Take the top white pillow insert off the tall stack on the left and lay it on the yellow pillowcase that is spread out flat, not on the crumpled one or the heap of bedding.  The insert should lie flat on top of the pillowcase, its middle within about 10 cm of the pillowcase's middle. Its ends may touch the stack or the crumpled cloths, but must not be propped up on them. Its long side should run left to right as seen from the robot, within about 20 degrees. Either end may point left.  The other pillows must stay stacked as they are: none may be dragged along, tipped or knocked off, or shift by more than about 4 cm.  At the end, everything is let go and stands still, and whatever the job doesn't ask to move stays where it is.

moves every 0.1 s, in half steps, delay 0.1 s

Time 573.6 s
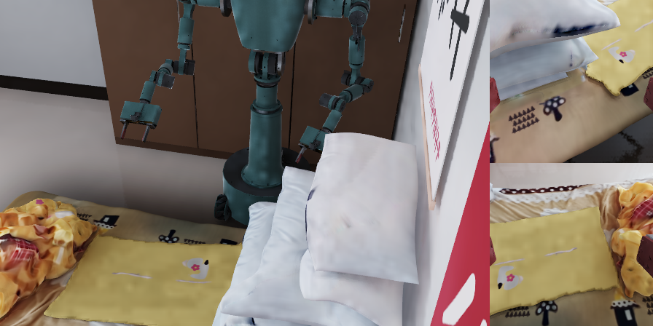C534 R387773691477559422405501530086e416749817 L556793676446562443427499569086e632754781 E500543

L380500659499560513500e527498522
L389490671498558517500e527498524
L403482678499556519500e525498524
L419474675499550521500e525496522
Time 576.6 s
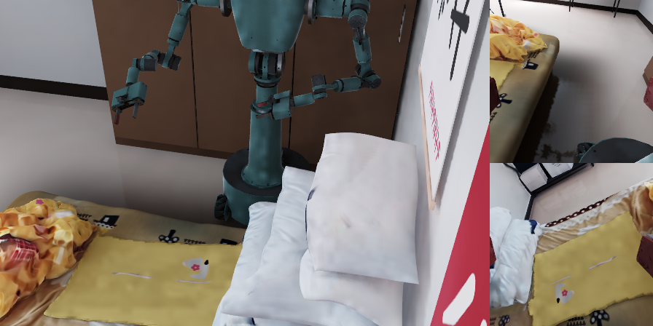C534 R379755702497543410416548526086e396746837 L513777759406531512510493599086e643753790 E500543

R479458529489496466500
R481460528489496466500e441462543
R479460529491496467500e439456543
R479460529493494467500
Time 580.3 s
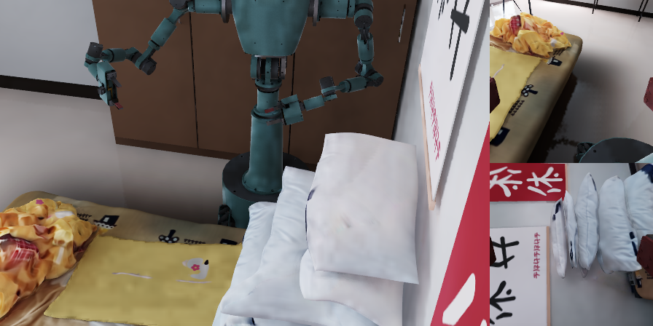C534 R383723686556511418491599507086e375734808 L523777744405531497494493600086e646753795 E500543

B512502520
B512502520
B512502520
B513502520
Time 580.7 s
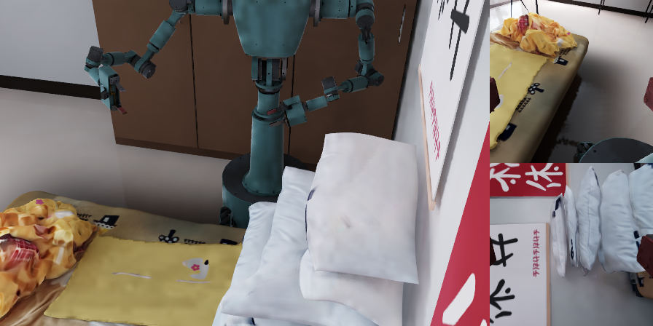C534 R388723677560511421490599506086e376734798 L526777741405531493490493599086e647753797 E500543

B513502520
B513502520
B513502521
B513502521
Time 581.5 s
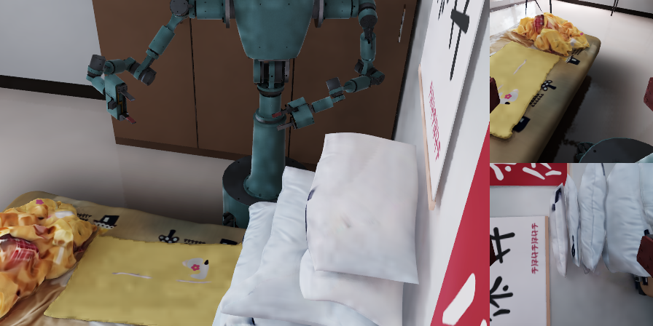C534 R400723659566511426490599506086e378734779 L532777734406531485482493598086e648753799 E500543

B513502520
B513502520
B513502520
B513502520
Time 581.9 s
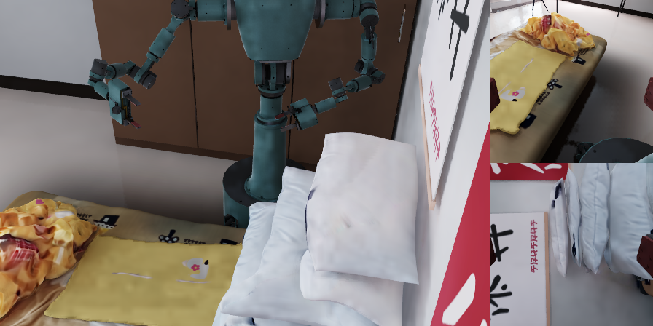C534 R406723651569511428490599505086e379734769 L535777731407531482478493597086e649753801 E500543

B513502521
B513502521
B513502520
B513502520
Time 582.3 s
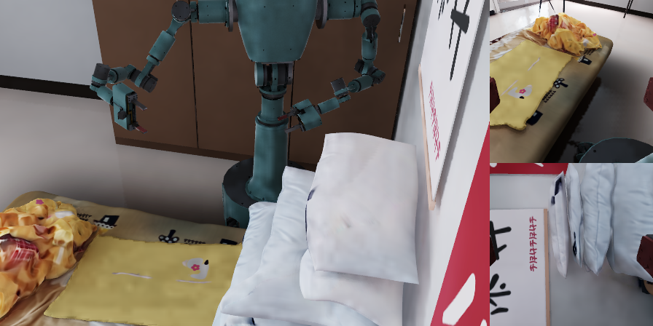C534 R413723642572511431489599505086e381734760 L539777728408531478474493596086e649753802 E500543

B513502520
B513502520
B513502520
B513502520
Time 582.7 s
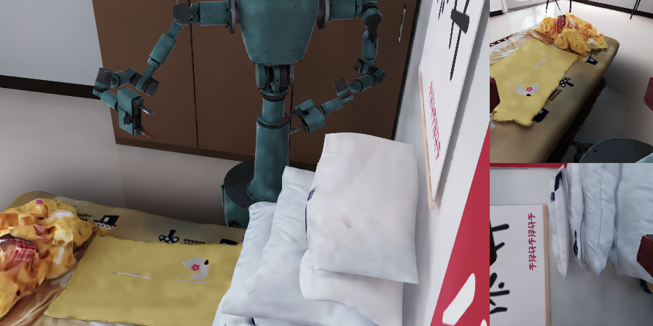C534 R420723634574511434489599504086e384734751 L542777725409531474471493595086e650753804 E500543

B513501520
B513501520
B513501520
B513502520
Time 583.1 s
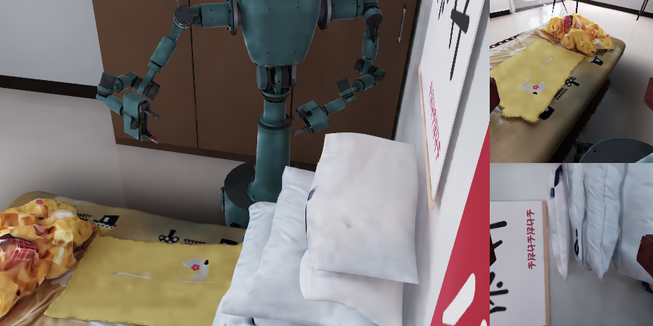C534 R428723627577511437489599504086e386734741 L546777722410531470467493594086e650753805 E500543

B513502521
B513502521
B513502521
B513502520
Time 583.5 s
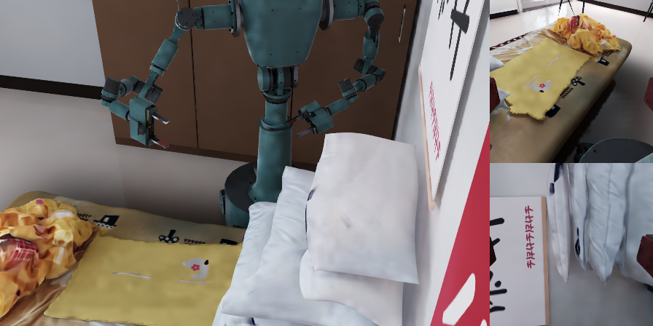C534 R436723619580511440489599503086e390734732 L550777719411531467463493593086e651753807 E500543

B513502520
B513502520
B513501520
B513501520
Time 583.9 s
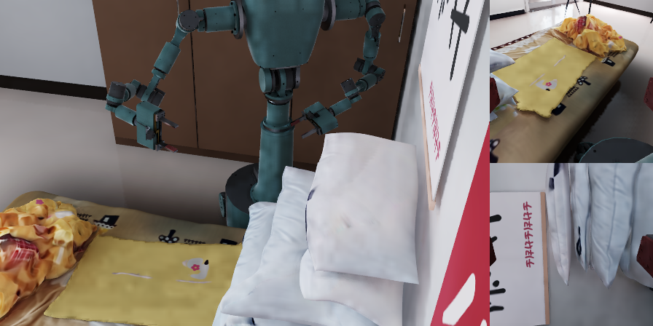C534 R443723613582511443489599503086e393734724 L553777717412531464460493591086e651753808 E500543

B513501520
B513502520
B513502520
B513502520
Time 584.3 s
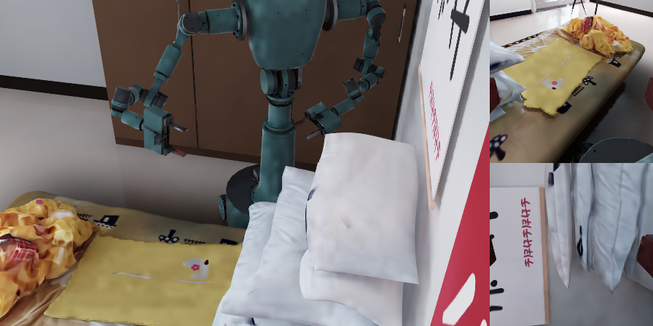C534 R452723606584511447489599502086e397734714 L558777714414531460456493589086e651753810 E500543

B513502520
B513502520
B513501520
B513501520
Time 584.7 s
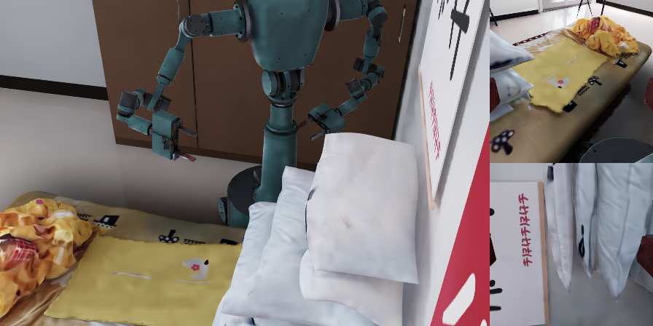C534 R460723599586511451489599502086e401734706 L562777712416531456452493587086e651753811 E500543

B513501520
B513502520
B513502521
B513502520
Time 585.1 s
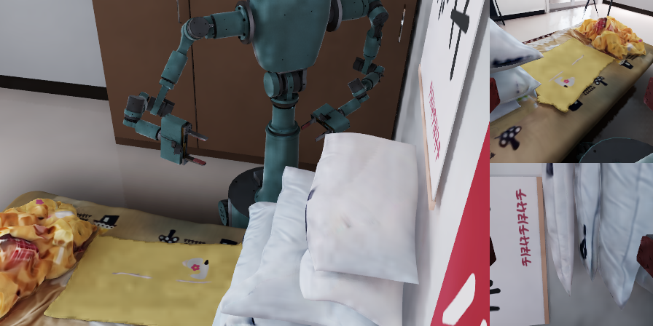C534 R469723593588511454489599502086e406734697 L566777710418531453449493585086e651753813 E500543

B513501520
B513501520
B513501520
B513502520
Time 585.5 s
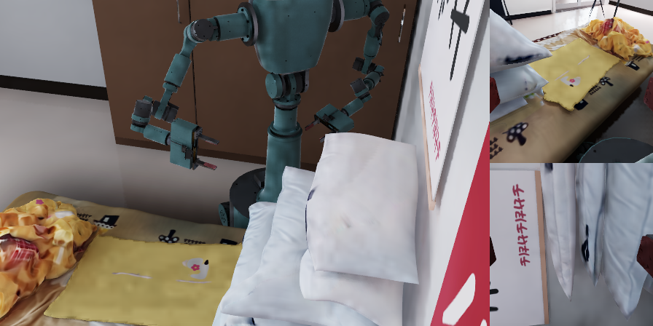C534 R477723588590511457489599501086e410734690 L569777708419531450446493584086e651753814 E500543

B513502520
B513502520
B513501521
B513501520
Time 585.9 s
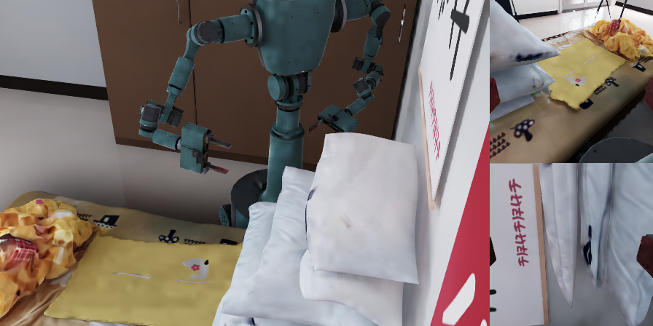C534 R487723582592511461488599501086e416734681 L574777706422531446442493581086e651753816 E500543

B513501521
B513501520
B513502520
B513502520
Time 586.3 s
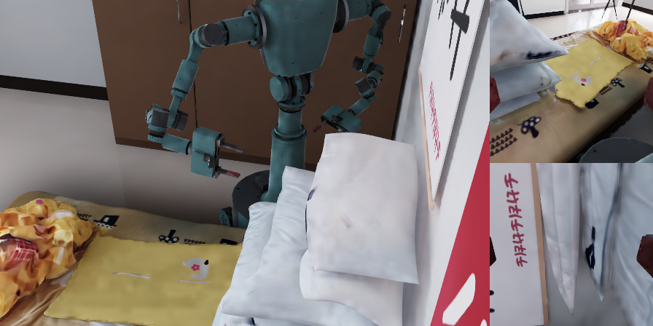C534 R496723578593511465488599500086e421734673 L578777705424531444439493579086e651753817 E500543

B510501515
B506500509
hold
hold
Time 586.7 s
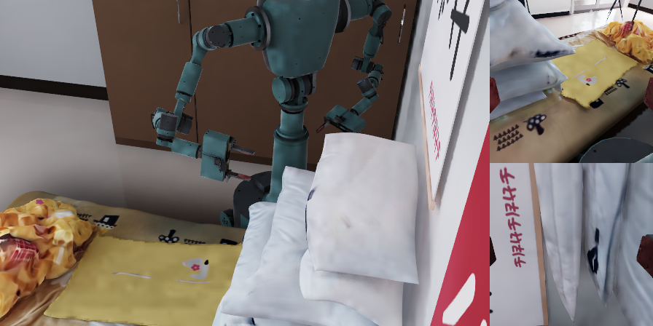C534 R504723574594511468488599500086e426734667 L582777704426531441436493577086e651753819 E500543

hold
hold
E375500
E375500
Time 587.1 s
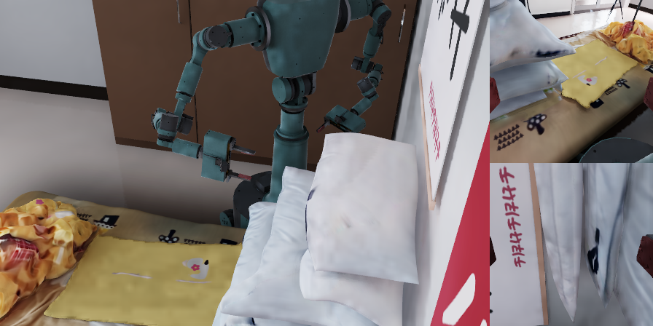C534 R505723574594511468488599500086e426734666 L582777704426531441436493576086e650753819 E497543

E418500
E477500
hold
hold
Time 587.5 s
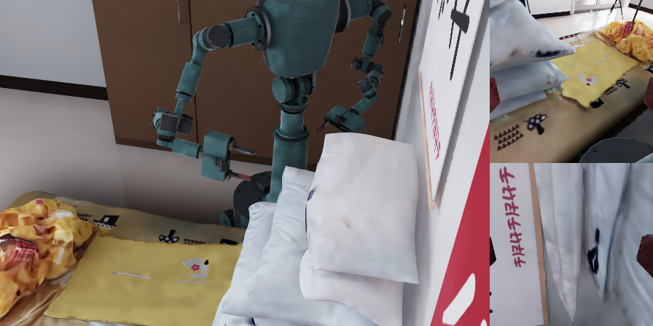C534 R505723574594511468488599500086e427734666 L582777704426531441436493576086e651753819 E475543

R523510490500504500500e514508497
R579530470502508498500e555524487
R641540457502512496500e601538476
R681524459499512494500e625538474
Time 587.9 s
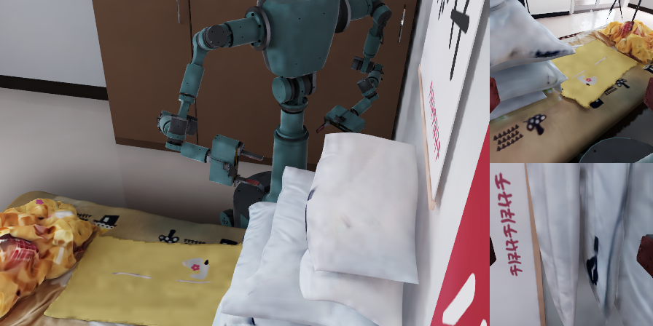C534 R515727569592511463489599501086e433737665 L582777704426531441436493577086e651753818 E475543

R677500474495508493500e621526477
R624486489494504495500e582514486
R552490499e533504495
R510498501
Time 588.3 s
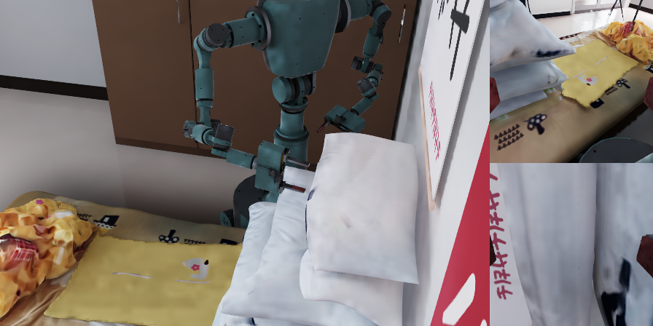C534 R546728565591506459493600499086e454742660 L582777704426531440436493576086e650753819 E475543

hold
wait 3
R511502495
R519502490
R521498488
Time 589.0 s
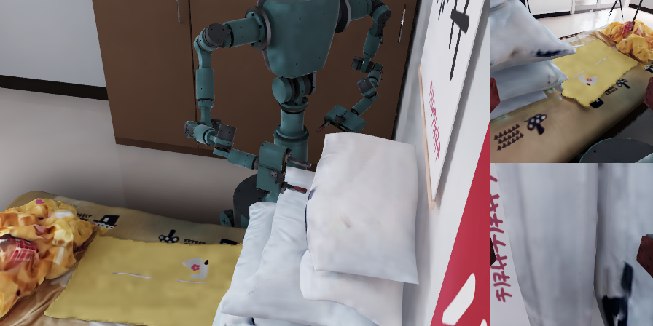C534 R547728564591506459493600499086e455742660 L582777704426531441436493576086e650753819 E475543

R523500490
R523500490
R523500490
R523500488
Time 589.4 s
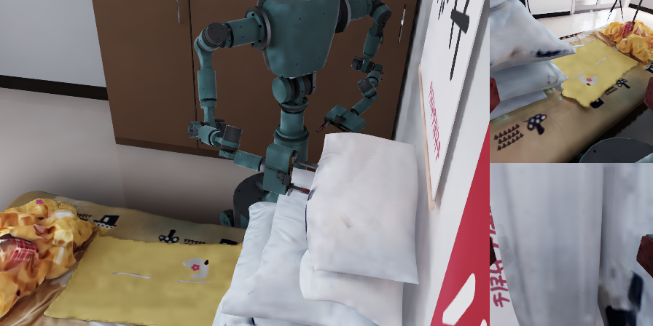C534 R552728561591506459493600499086e459741657 L582777704426531441436493576086e650753819 E475543

R521500488498502498500
R521500490
R523502490
R523500488
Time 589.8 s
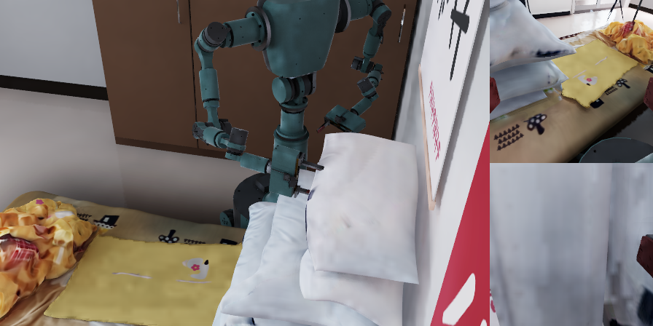C534 R556728559591505458494600498086e463740656 L582777704426531441436493576086e650753819 E475543

R523500490
R519500492
R515500493
R508500497500500500460
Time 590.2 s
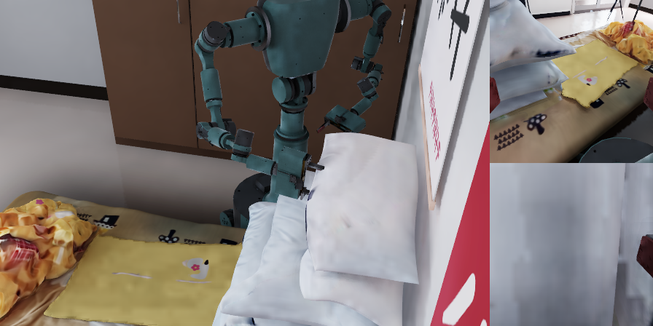C534 R561728557591505458494600498086e467739654 L582777704426531441436493576086e650753819 E475543

R502500498500500500460
R500500500500500500460
R500500500500500500460
R498500500500500500460
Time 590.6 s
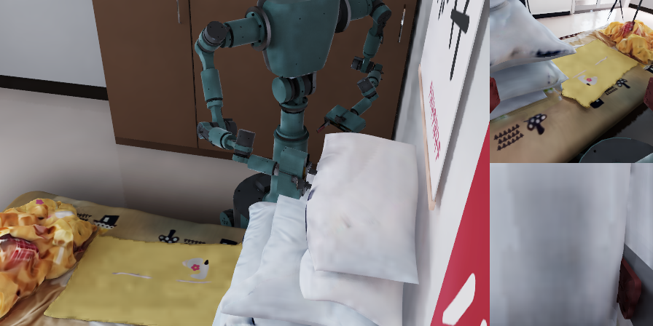C534 R561729557590505458493600498032e467739653 L582777704426531441436493576086e650753819 E475543

R500500500500500500476
R500500500500500500478
R500500500500500500478
R500500500500500500478
R498488500
R498474500
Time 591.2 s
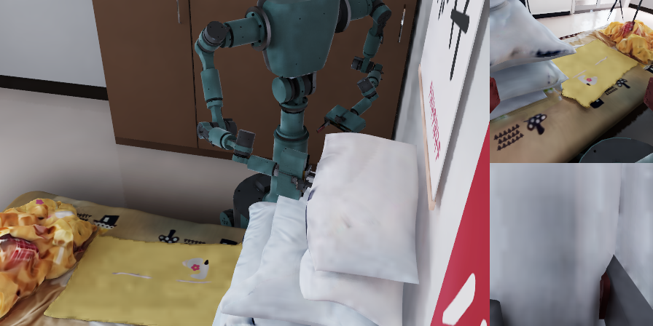C534 R561729557590506458493600498022e467739653 L582777704426531441436493576086e650753819 E475543

R492454503500500498490
R483438504
R469428507498502500490
R459424510496504500490
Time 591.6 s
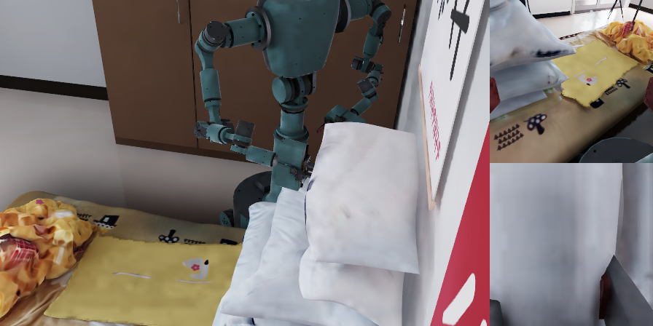C534 R559719558591505458494600499022e464737652 L582777704426531441436493576086e650753819 E475543

R449426511496506500490
R444430515
R451444511498504500490
R459458508
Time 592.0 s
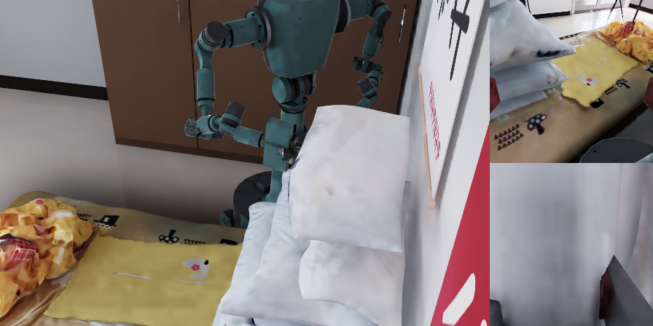C534 R549704560589505455494600499022e456736651 L582777704426531441436493576086e650753819 E475543

R477480506
R492494501
hold
hold
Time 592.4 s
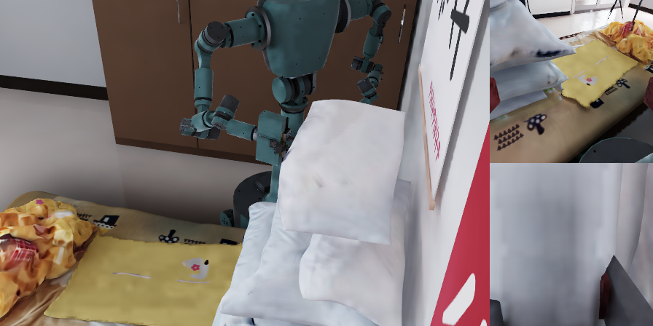C534 R545700561589505454494600498022e452735651 L582777704426531441436493576086e650753819 E475543

hold
R492500497500504500490e499504506
R471504493500510496490e498516520
R441512488503516490490e496530540
R405522483505526486490e494540560
R365536479508536485490e492548578
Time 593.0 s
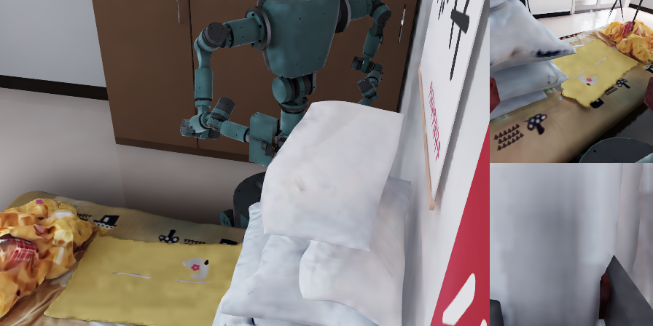C534 R535702559584501446499600500022e452739658 L582777704426531440436493576086e650753819 E475543

R327552481509544487490e490550596
R292566489511550489490e489546607
R258582506513556493490e486540621
R234590530512562499490e485532629
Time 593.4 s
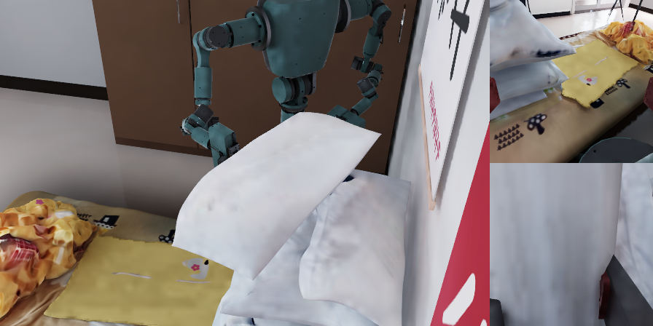C534 R496713556561499421509599506022e450749678 L582777704426531440436493576086e650753819 E475543

R221594561514566505490e485520635
R220584589515564510490e487508631
R238566611515560516490e490498620
R269548622512554517490e491490608
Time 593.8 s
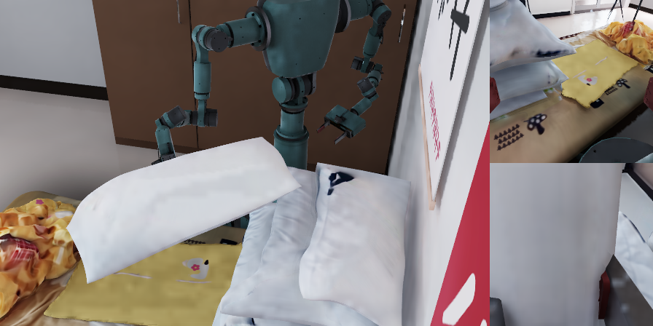C534 R445730567524508403510599511022e447753702 L582777704426531441436493576086e650753819 E475543

R312528616510544517490e495488588
R362516595509532515490e496486566
R422506559505518511490e496490538
R474500522504506504490e499496514
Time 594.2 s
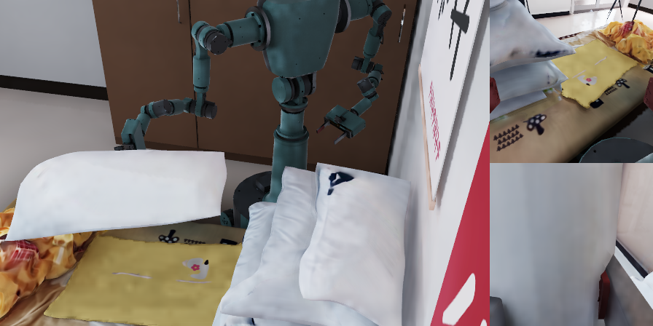C534 R402737591489516402503599516022e446751721 L582777704426531441436493577086e651753818 E475543

R498498504
R500500498
R500500498
hold
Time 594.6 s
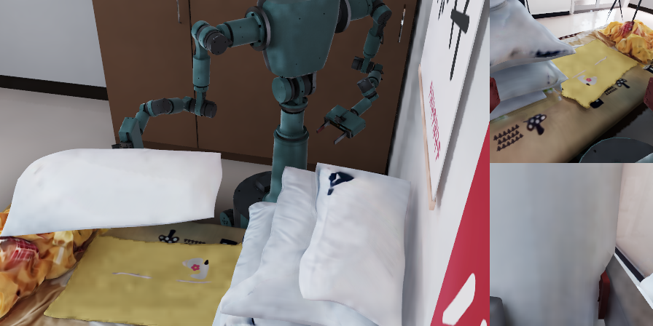C534 R399737594486518403502598518022e446751723 L582777704426531441436493577086e651753818 E475543

R498508500500502500490e504502500
R486534499502506498490e508502501
R474568500506510497490e510502501
R465600505512512497490e512502503
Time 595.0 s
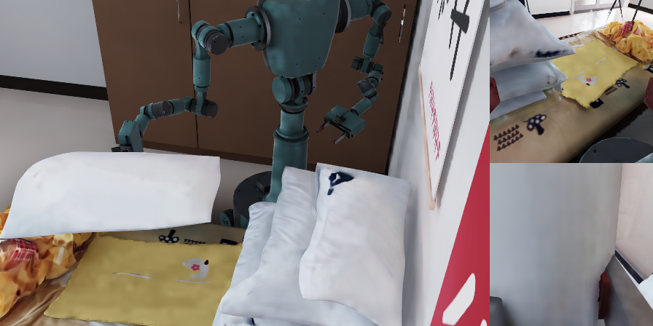C534 R397742593483519403503598519022e447751723 L582777704426531441436493577086e651753818 E475543

R463630511516516498490e514502505
R464654521518518498490e517502508
R471672533520516498490e521504508
R482684546522514500490e524504506
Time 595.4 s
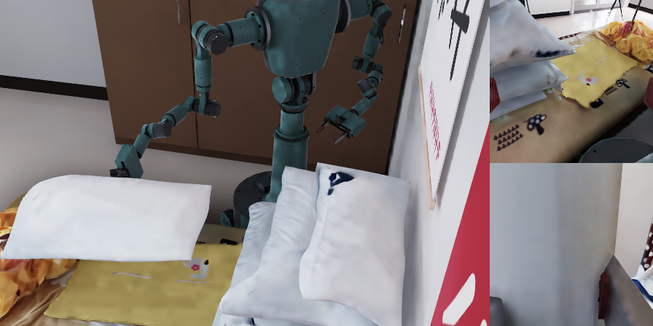C534 R389771597472531409508595530022e450751725 L582777704426531441436493577086e651753818 E475543

R498690560522512500490e525502508
R515688572522508500490e525502510
R531680579522506500490e523502508
R544666585522502500490e523502508
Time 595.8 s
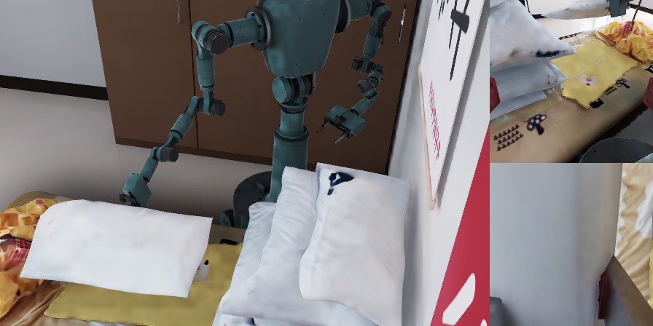C534 R390811611465545418510589544022e455752726 L582777704426531441436493577086e651753818 E475543

R558650586520498500490e521500508
R562630584518498500490e522500506
R563608576516494500490e520500506
R556584564510494497490e514500503
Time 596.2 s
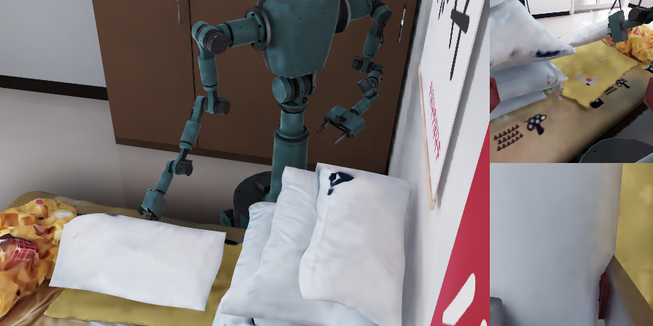C534 R401840629466556424510582556022e459752728 L582777704426531441436493577086e651753818 E475543

R546560549508494499490e510500503
R528532527e508500503
R509510509e504500500
hold
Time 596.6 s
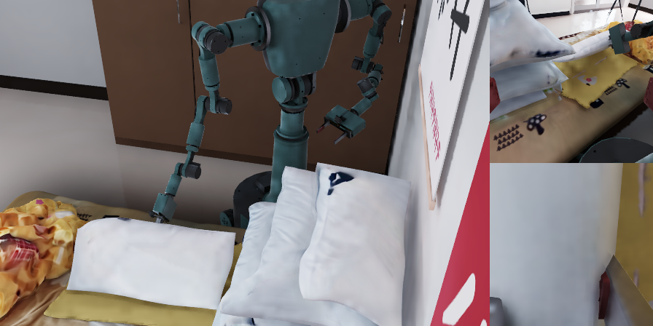C534 R409851637469560426510579560022e461752729 L582777704426531441436493577086e651753818 E475543

hold
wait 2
R502512498
R502524498
R502526496502500502490
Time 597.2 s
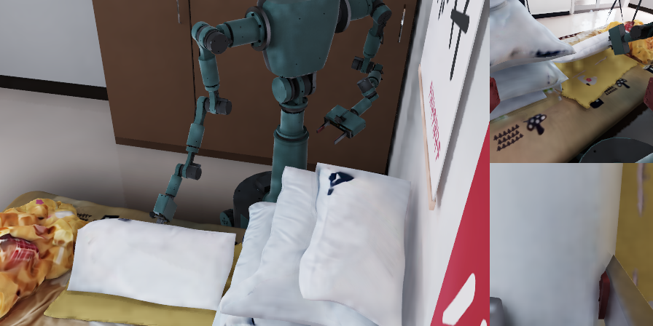C534 R409853637469560426509579560022e461752727 L582777704426531441436493577086e651753818 E475543

R500524496
R500526498
R500524500
R500522504502500496514
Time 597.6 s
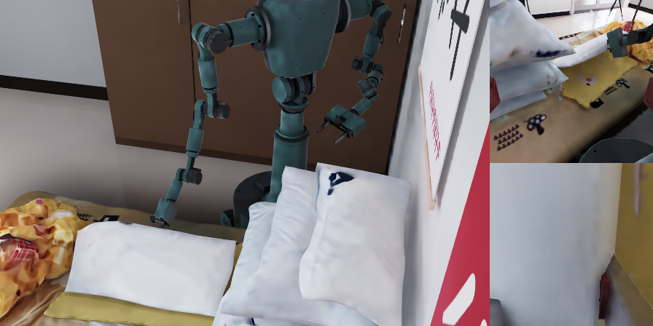C534 R409857636468559426507579561022e459753722 L582777704426531441436493577086e651753818 E475543

R501524508504502496506
R503526510
R505526511506500499513e483500484
R503526510508498499515e483500488
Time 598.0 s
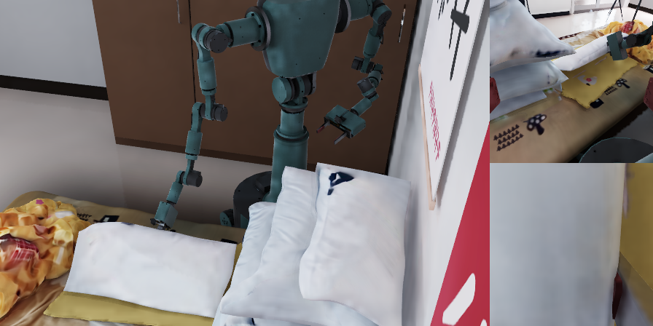C534 R409863638468562428510578562034e457754718 L582777704426531441436493577086e651753818 E475543

R503524510508498499506
R501522508508500499500
R501516506
R502514504504500498518
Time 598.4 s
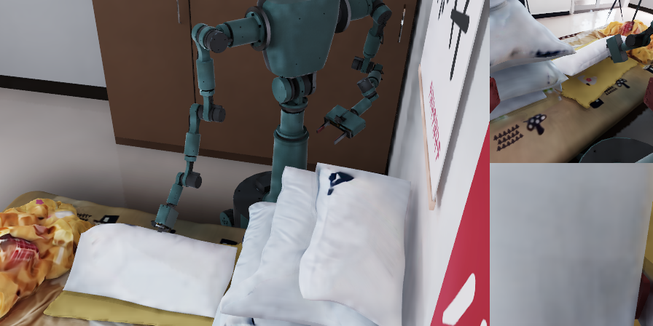C534 R409867640469565431510574566046e455754716 L582777704426531441436493577086e651753818 E475543

R503516506506500497518
R503516506508500499507
R502514504506500499500
R502514504506500499500
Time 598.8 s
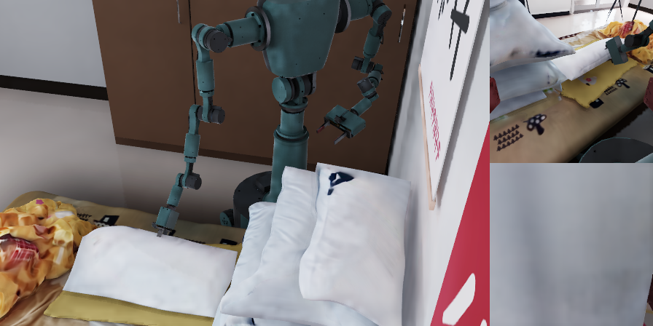C534 R410870642470569434511571569064e454754714 L582777704426531441436493577086e651753818 E475543

R500512504506498499500
R502510504
R502510504504500500515
R502508504506500501515
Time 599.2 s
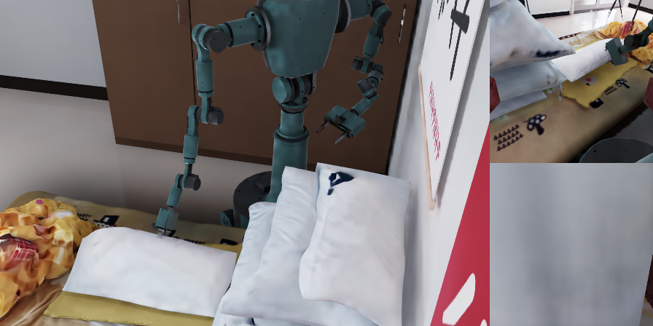C534 R410873643471572437512568572070e453754712 L582777704426531441436493577086e651753818 E475543

R502508502506500499505
R504510504
R502510504504500498500e488498495
R502508504
